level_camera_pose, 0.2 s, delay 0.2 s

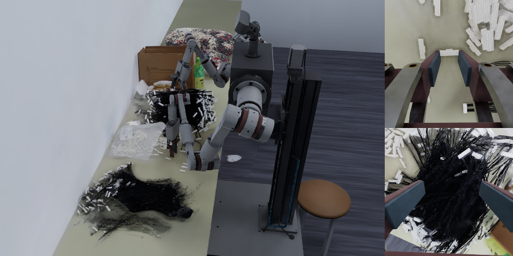R -95 1119 1991, -29 96 4, -50 -19 85, 78. L -97 1274 1638, 0 100 0, 39 0 92, 28. Camera 1288, 0 56 83, 100 0 0
R476780748471596504450481585078 L476818659500600500539500592028

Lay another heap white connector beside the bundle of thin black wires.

L476815659500600500539500592023
